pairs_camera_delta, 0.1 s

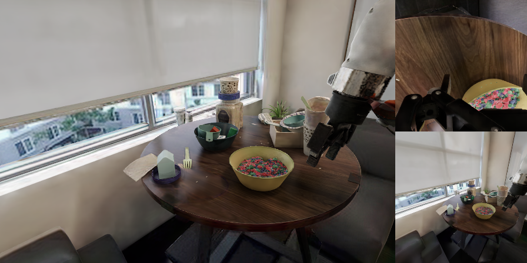R 295 74 517, -18 89 42, -82 10 -57, 89. Camera 387, -7 -92 -38

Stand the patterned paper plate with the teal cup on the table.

position x=+52 y=-62 z=+14 rotation rx=-1.1 ry=+5.4 rz=+3.1 grip=-40
